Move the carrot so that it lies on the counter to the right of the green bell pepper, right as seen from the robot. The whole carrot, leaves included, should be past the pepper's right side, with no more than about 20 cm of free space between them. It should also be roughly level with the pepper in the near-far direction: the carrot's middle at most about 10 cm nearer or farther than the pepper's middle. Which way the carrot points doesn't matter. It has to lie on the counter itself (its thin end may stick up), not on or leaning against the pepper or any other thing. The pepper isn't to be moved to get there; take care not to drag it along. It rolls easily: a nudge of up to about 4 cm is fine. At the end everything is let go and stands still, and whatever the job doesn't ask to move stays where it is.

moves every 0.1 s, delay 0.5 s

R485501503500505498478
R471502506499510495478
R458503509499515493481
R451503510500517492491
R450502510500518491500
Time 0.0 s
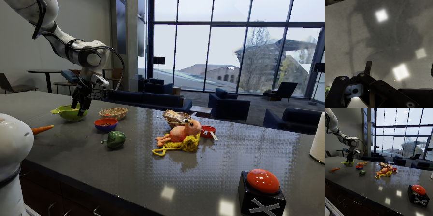C515 R395560441462592488432482571088e399454339

R452501508500518491500
R455501508501519491500
R457502508501519490500
R459503508500519490500
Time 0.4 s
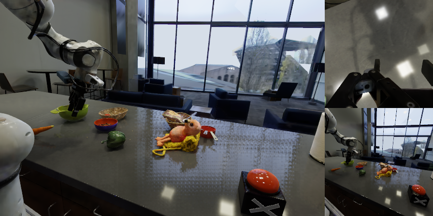C515 R385561444466593490439487578065e397454339

R459505509500518490500
R458507511500518490500
R457508513500518491500
R455509516500518492500
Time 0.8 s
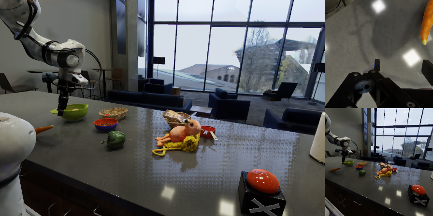C515 R368562447473596495455492589066e394454339

R454509518500518492500
R453510519499518492500
R452512519499519493500
R454513519499518494500
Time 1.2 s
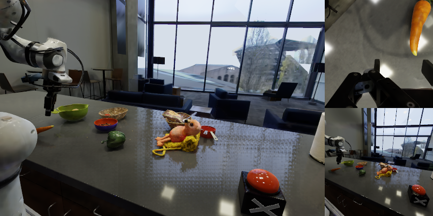C515 R355564448482598498470496595066e392455341

R459513519500516495500
R465511518500513496500
R476507515500509497500
R480506513500508498500
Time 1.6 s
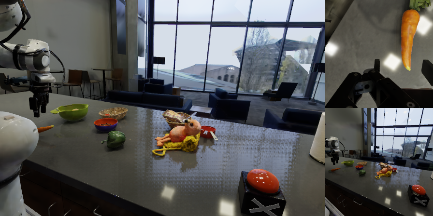C515 R342567450491600500487499599066e391456348

R483505511500507498500
R484504510500507497500
R485503508500506497500
R486503507499505497500
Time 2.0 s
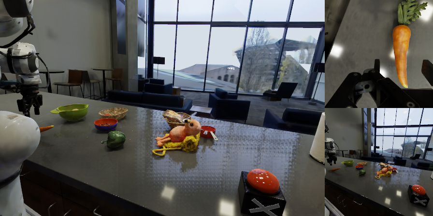C515 R333571453495600500499500600066e390459356

R488502506499505497500
R490502506499505497500
R490502507499505497500
R493501506499504498500
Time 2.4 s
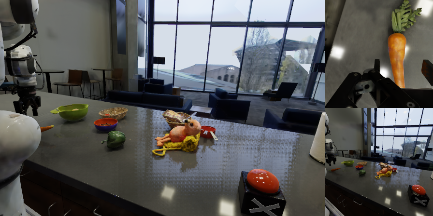C515 R329573455497600501504499600066e390461360

R495499506499503498500
R498498505
R499498504
R500498504
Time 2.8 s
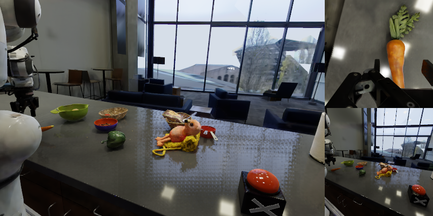C515 R326574455498600500508500600066e389462363

R500498504
R499498503
R499499503
hold
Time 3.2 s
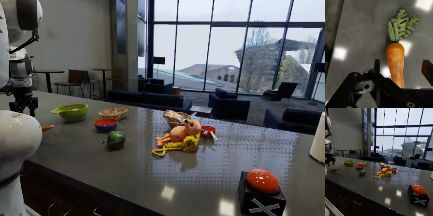C515 R325574456498600500509500600066e389463364

hold
hold
hold
hold
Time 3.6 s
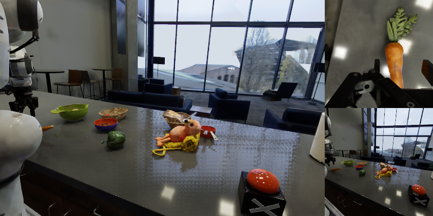C515 R325574456500600500510500599066e388463365

hold
R502514499
R504529498501499500500
R504541498
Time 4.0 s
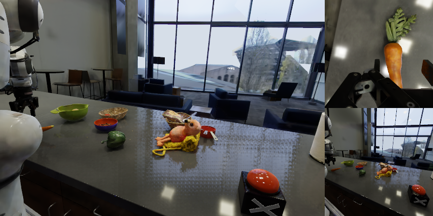C515 R325574457500600500510500599066e388464366

R503545498
R501541499
R499533500
R499522500
R498517500
R499514500
R499513500
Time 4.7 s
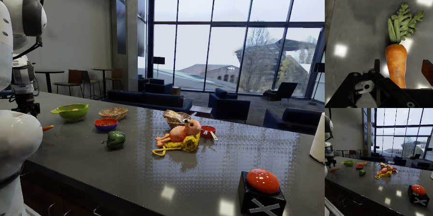C515 R327586456502600499509501600066e388466370

R499513499
R499512499
R499511499
R500511499
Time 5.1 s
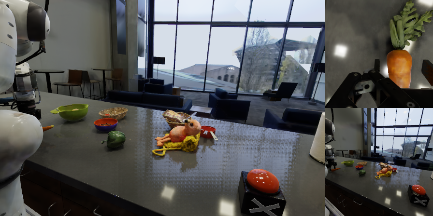C515 R326592456502600498509501600066e387468374

R500509500
R500507500
R499504499502499502460
R499503499502499502460
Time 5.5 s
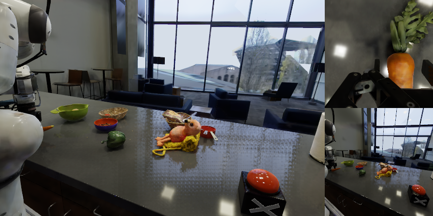C515 R326595456502600498509501600066e387469375

R499502499502499502460
R500501499501499501460
R501500499501500501460
R502500498500500500463
